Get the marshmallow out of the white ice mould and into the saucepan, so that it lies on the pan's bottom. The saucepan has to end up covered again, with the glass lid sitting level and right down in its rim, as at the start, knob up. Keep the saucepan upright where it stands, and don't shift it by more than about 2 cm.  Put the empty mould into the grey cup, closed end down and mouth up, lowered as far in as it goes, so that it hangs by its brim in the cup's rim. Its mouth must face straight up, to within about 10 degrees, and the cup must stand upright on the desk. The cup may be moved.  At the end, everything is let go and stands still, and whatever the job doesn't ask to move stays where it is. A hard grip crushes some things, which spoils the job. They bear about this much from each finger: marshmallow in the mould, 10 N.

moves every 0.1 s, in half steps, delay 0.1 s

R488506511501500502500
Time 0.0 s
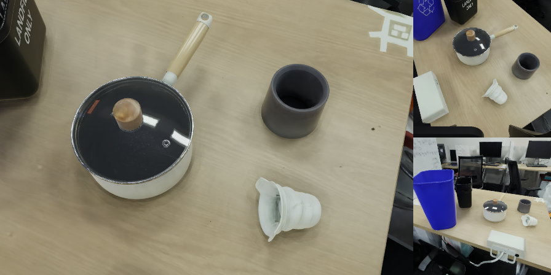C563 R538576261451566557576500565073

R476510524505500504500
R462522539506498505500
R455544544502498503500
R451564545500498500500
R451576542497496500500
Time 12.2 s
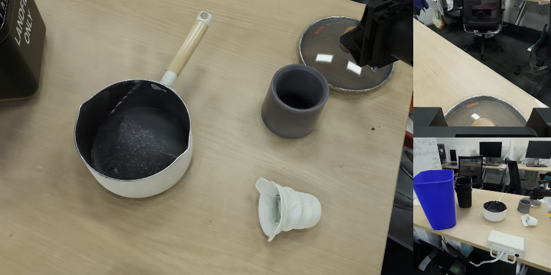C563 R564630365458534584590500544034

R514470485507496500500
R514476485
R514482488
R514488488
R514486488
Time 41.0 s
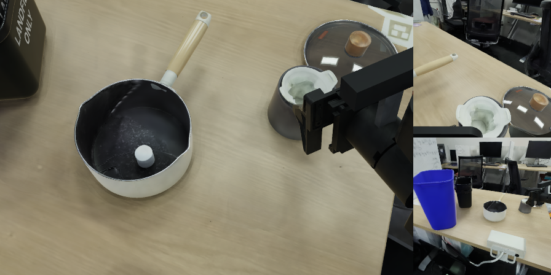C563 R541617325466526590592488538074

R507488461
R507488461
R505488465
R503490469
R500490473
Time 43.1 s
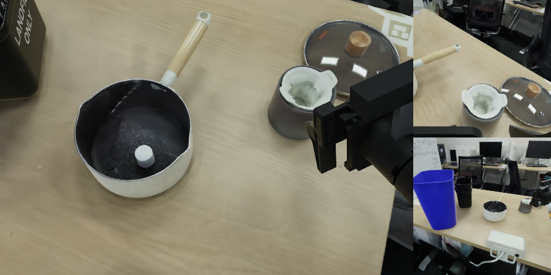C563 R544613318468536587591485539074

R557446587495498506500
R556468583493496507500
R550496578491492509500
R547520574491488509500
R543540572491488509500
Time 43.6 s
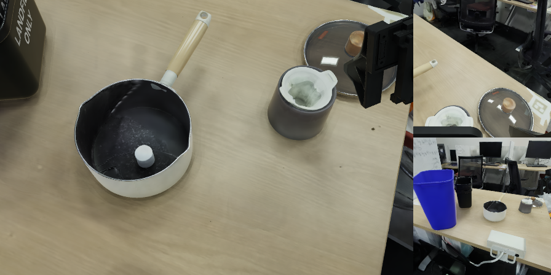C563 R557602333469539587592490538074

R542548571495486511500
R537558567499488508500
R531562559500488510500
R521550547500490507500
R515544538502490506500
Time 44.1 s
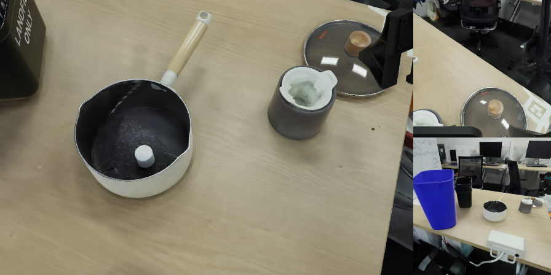C563 R566612343464540584591495541074

R515534538503492505500
R516534537503492505500
R521536534503494505500
R520534528502496503500
R517532525
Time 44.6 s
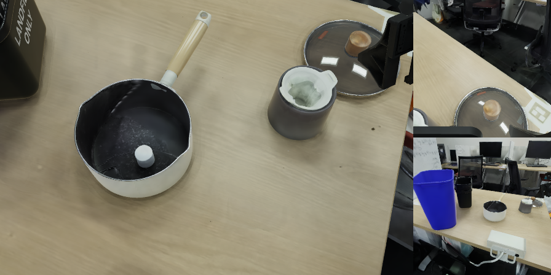C563 R568617347461538584590496544074

R514528527502496503500
R515526528502496503500
R518528526
R519530523
R515524521
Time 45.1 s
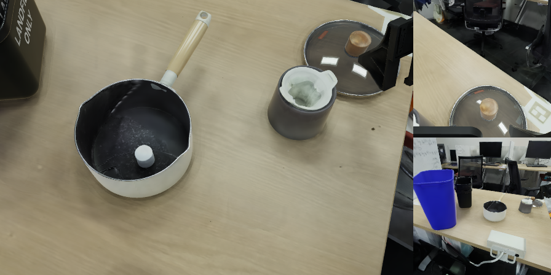C563 R569620349459538583589497545074

R512520521
R511516519
R511516519
R511518519
R511516519
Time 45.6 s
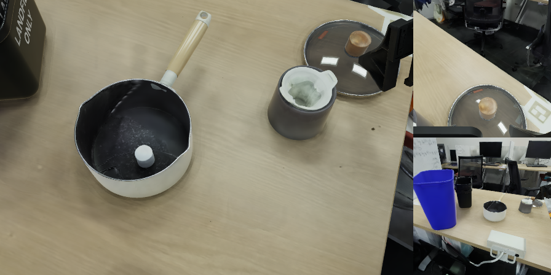C563 R570620349459538583589497545074

R511518512
R506510505
R501502504
R498496504
R497496502
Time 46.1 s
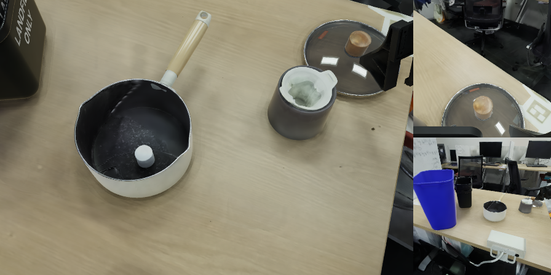C563 R571623351459537583589497546074

hold
hold
hold
R492512510502500503500
R486522525506500505500
R480534531506500505495
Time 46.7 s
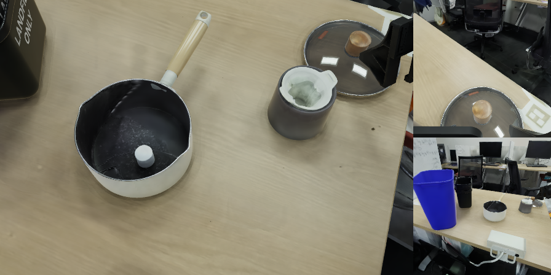C563 R571622353458534584589496546074

R479538529502500506495
R480530524502500506500
R478516521502500506500
R475506517502500506495
R474502516501500504495
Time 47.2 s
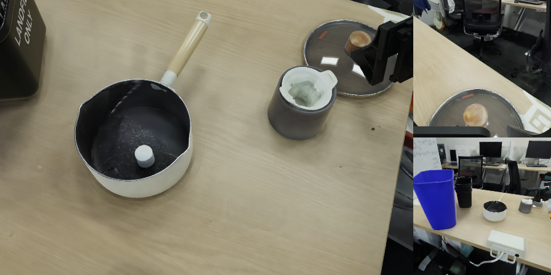C563 R570629359458531585589496545067

R476502514501500504495
R480504509
R482508510498500504495
R481510511497502502495
R481510511495502503495
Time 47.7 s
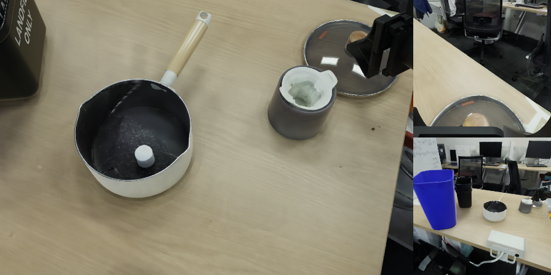C563 R568629362457529586589495546056

R481510504495502503495
R484508499495502503495
R488508496
R490508497
R490508497
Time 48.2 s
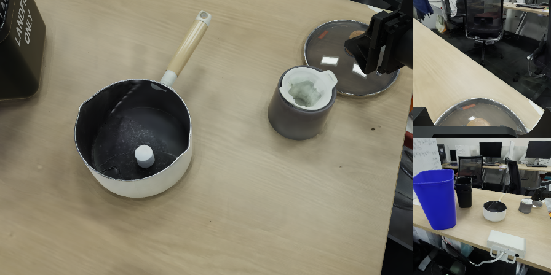C563 R567629364456529585588496546048

R490508497
R492508499
R494506499
hold
hold
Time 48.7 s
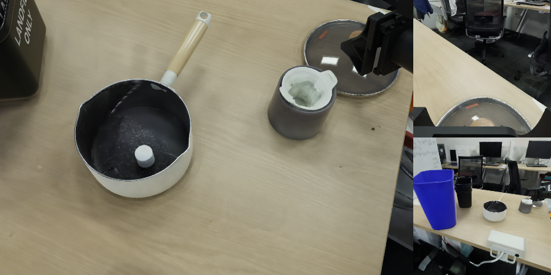C563 R566630363457530585589498546048

hold
hold
R502498499500500500495
R502498499500500500495
R502500499500500500492
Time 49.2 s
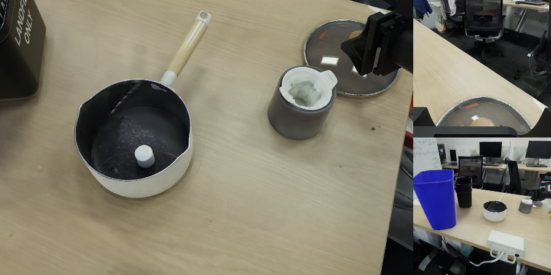C563 R566631363457530585589498546044

R500498500500500500492
R500500500500500500492
R500500500500500500492
R500498500500500500495
R503498500500500500495
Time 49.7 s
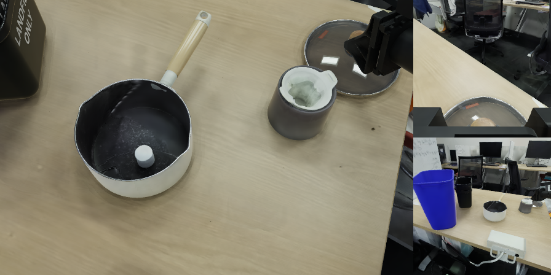C563 R566631363457530585589498546034

R501490504500500500495
R500480510500500500506
R499458513
R499438516
R499412516507498500500
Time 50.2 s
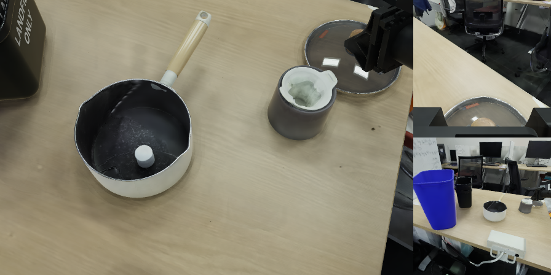C563 R566630363457533584589499546034

R499386516510498500500
R490362517514498500500
R485336520519498499500
R486340522522498499500
R486344525527498500500
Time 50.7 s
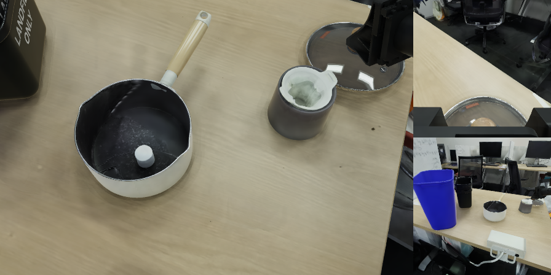C563 R566628363458542581589503545034

R489354522530496501500
R476342522526494499500
R478348521526496499500
R478348525530496501500
R467342523528494498500
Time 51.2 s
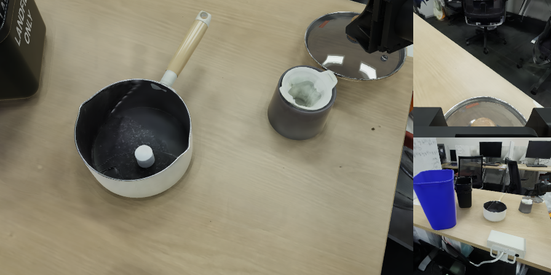C563 R563622364458542580589502546034

R475354520525494497500
R482360523529494499500
R467366519527492496500
R452368515520490493500
R429356513521488492500
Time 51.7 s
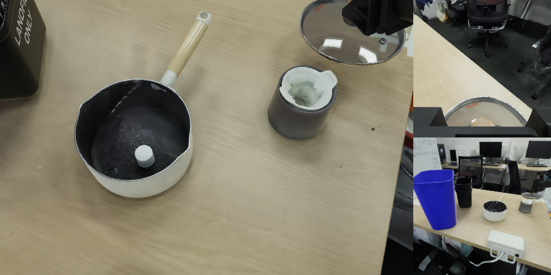C563 R560613366457542580588501547034

R413364512524486493500
R412400496517486493500
R418436484511488492500
R428456477509492491500
R432454477509494491500
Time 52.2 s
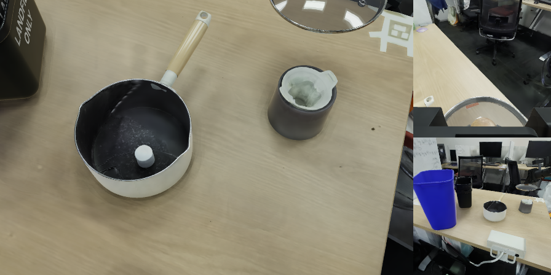C563 R542595364451540578583496555034

R434442473510494493500
R432428472514494495500
R431422468518494497500
R434418461518494497500
R435412453516496498500
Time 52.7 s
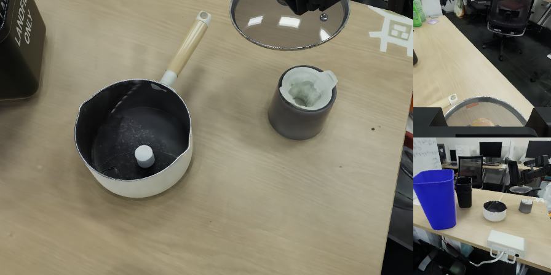C563 R527597357450545574581493559034

R438400446517496500500
R439386445520496503500
R439380445522496507500
R439384445520498508500
R441398444516498508500
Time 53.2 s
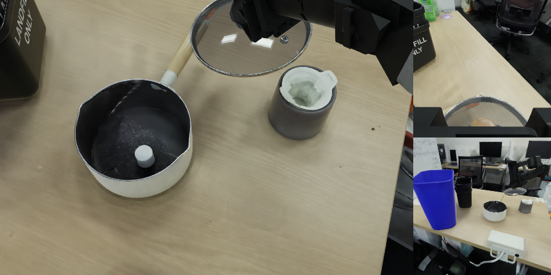C563 R513597347448547572577490562034

R440412442511498509500
R438422443511496509500
R439428445511496512500
R440428447511496512500
R439428448509496513500
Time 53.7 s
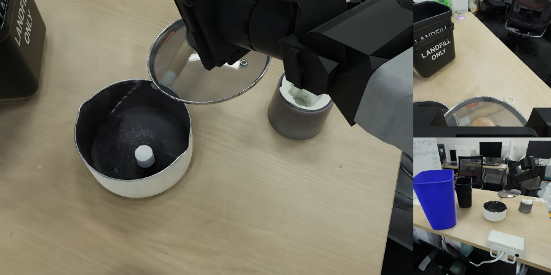C563 R498598337445547569575491566034

R437428449509496513500
R437432449508496514500
R438442450508496514500
R460442467506498513500
R467450470505500511500
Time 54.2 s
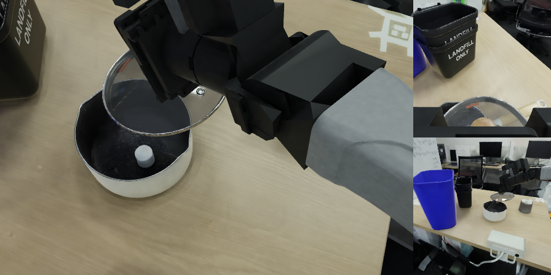C563 R484598327441547566572494569034

R472458474505500511500
R473462475506500508500
R477464477506500508500
R478468479505498507500
R482472481505498507500
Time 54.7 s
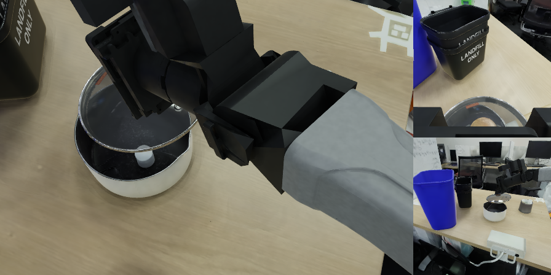C563 R478599322439546565571496570034

R485474486505500507500
R488478486505500507500
R489478488505500507500
R493482490503500505500
R495482493503500505500
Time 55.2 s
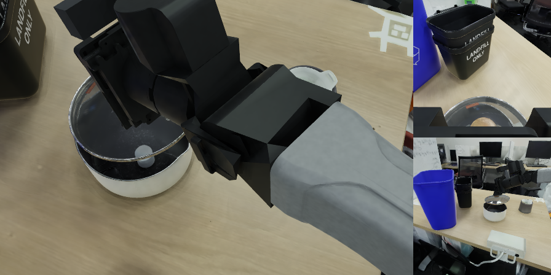C563 R476600320439546564571497570034

R497484495505500507500
R497486495505500507500
R500484493
R498474494505500504500
R498466497506500505500
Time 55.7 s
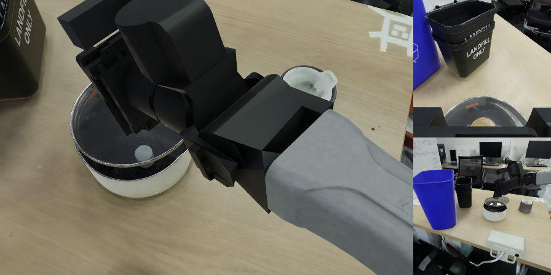C563 R475603319439547564571498570034

R498464497506498505500
R497464495506498505500
R497466495506498505500
R497466495505498504500
R499462496505498504500
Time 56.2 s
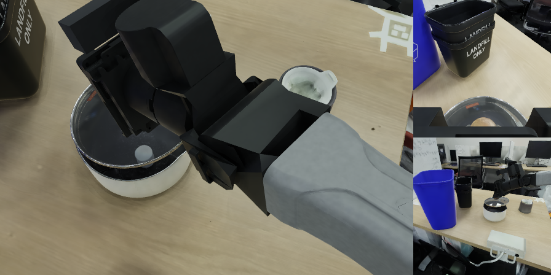C563 R475604319439546564571498570034

R500460500506500505500
R500462500505500504500
R501474502
R501490502
hold
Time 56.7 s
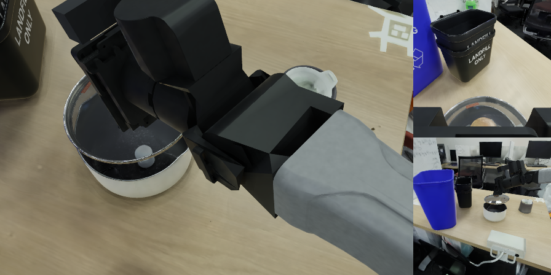C563 R475598319437543565571498570034

R500504503
R500504503
R500504503
R498504501
R500504503
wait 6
R498504501
R500508500
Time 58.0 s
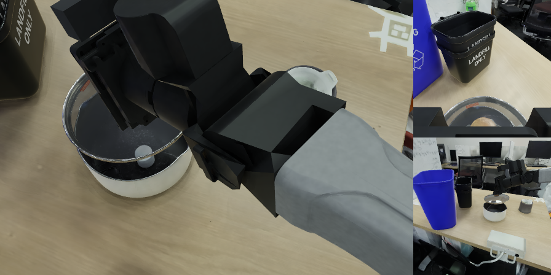C563 R475597319437543565571498570034

R500508500
R500508500
R500520500
R497530500
R497540500
R499556496
R501564492494500495500
R504574488490500492500
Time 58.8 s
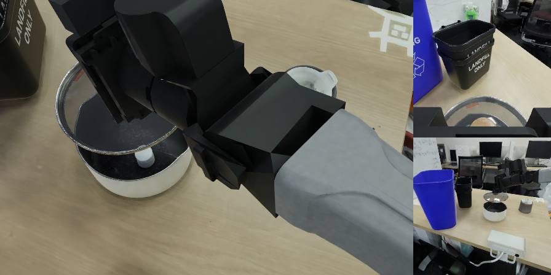C563 R474595320436538567572497570034

R504574488490500492500
R502568489493500493500
R504570488491500494500
R504572488490498492500
R504570488490498492500
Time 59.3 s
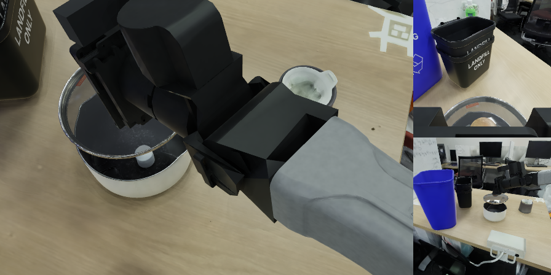C563 R474598320436538567572497570034

R504568488490498492500
R504572488490498492500
R504576488490498492500
R504576488490498492500
R504574488490498492500
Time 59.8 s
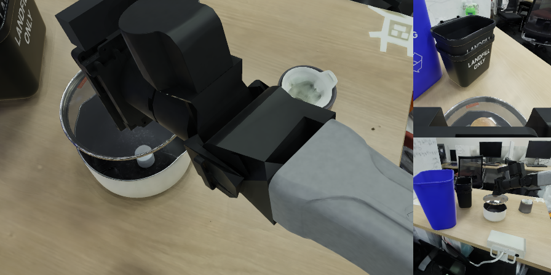C563 R474599320436538567572497570034

R504572488490498492500
R504570488490500492500
R504570488490498492500
R504570488490498492500
R504562488490498492500
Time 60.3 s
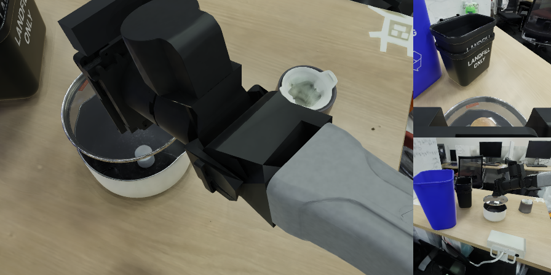C563 R474602320437539567572497570034

R501540492494500495500
R498512494
R496490498
R497486500
R501486502
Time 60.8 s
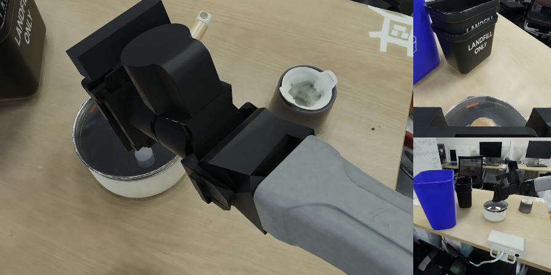C563 R474610318438544565571497570034

R502486503
R502486503
R502486503
R502486503
R502486503
R501488502
R501488502
R501488502
R501488502
R501490502
R501490502
R501490502
R501490502
R501490502
R501490502
R501494502
R501498502
hold
R503504500
R501506502
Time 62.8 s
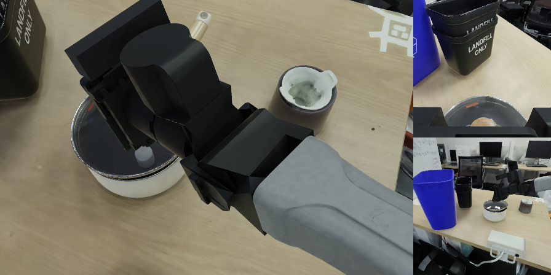C563 R474609319438543565571497570034

R500504503
R498506504
R496506505
R496510505
R495510506
R496514508
R496516508
R495520506
R495524506
R496528505
R498530504
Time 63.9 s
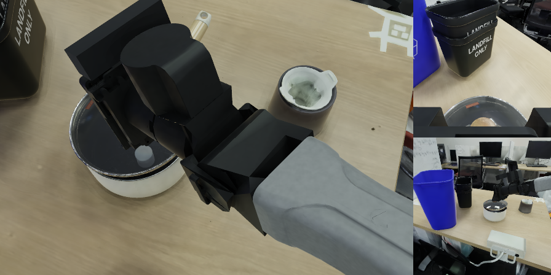C563 R474609319437542566571497570034

R500532503
R500532503
R500532503496500498530
R500532503496500498530
R500534500495498496519
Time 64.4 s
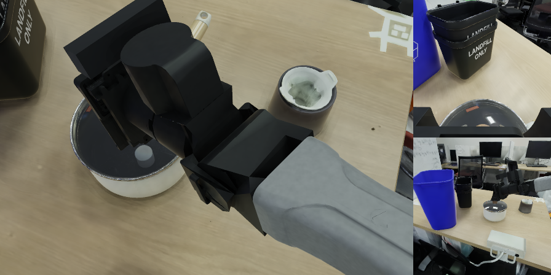C563 R473608319437540566571497570054

R500536497494498495500
R500536497494498495500
R499532498495498496500
R501510494495498496511
R503480493499498498511
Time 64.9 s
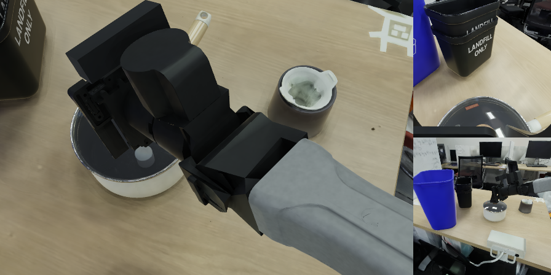C563 R473612319438543565571497570066

R505448494501500502506
R509428491
R522408482502500503500
R533382477502502506500
R547364469499506506500
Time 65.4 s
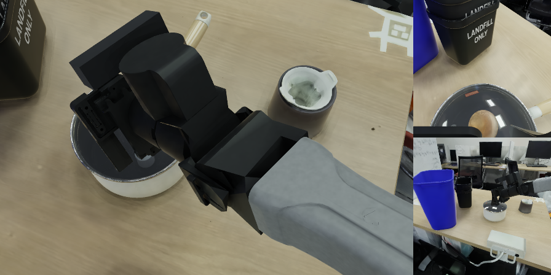C563 R476615317440550563571497570074

R558368464495508503500
R573396465490510500500
R584426470485512496500
R594456480483514490500
R596468487483514490500
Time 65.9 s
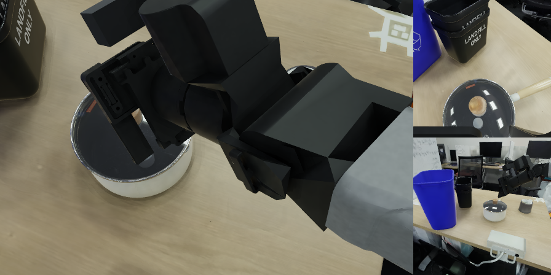C563 R485598310444556561574500568074

R593472493485512489500
R592466499488512489500
R588460504491510491500
R577448509498508494500
R553436509503506498500
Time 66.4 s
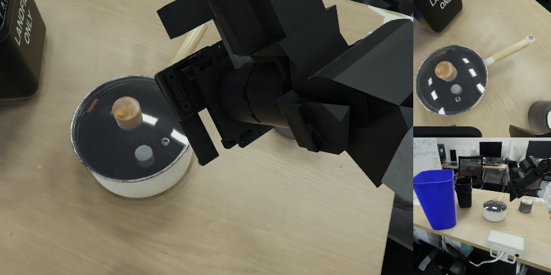C563 R507604308461576552581501559074

R543434506504502499500
R536434506507502500500
R537444504506500498500
R537448504504500499500
R531446505507500500500
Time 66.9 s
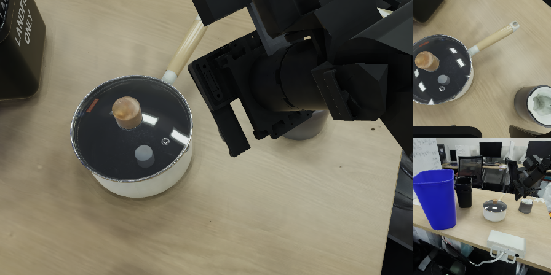C563 R515603308467581549583500556074

R526448506508500501500
R522450504508500501500
R523450501506500501500
R526450502
R521450505508500501500
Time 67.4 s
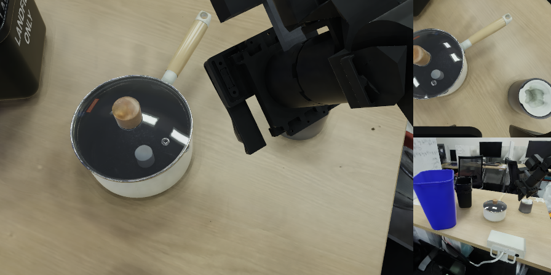C563 R519603308470583547584499554074

R517452503508498501500
R511452502508498501500
R507452503510498503500
R505454504511498505500
R507458503510498503500
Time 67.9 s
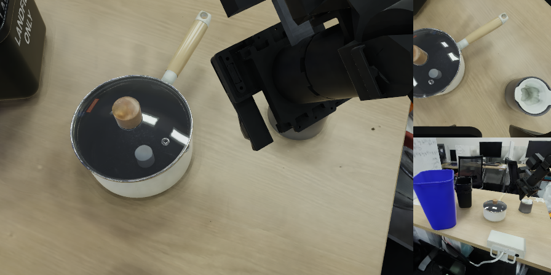C563 R521602309471583547584499554074

R507458503508498504500
R506464501508498504500
R503476500
R500492500
R499508498
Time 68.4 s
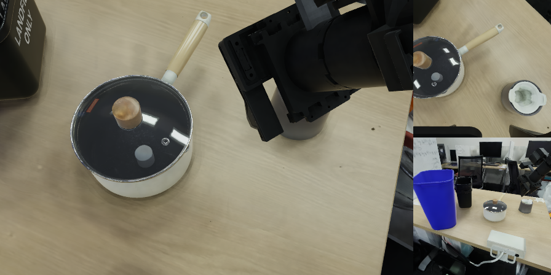C563 R522596309469581551584498555074

R497514500
R499514498
R499514498
R499514498
R499514498
R500514497
R500514497
R500514497
R500512497
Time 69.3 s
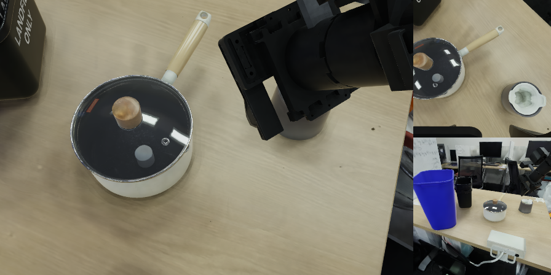C563 R522595309468580551584498555074

R499510498
R502508499
R500508500
R500508500
R500508500
R500508500
R500508500
R500508500
R500506500
R500504500
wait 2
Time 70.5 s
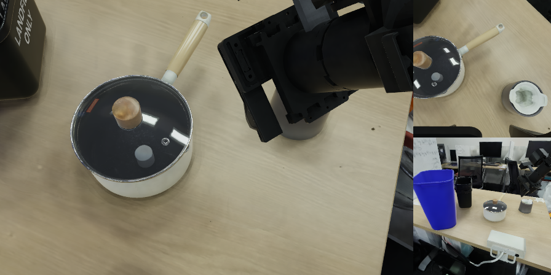C563 R522597309469581550584498555074

hold
hold
hold
hold
hold
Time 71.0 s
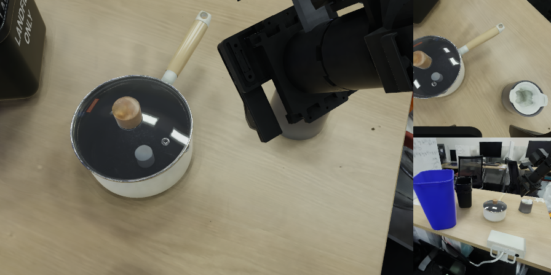C563 R522597309469581550584498555074

done
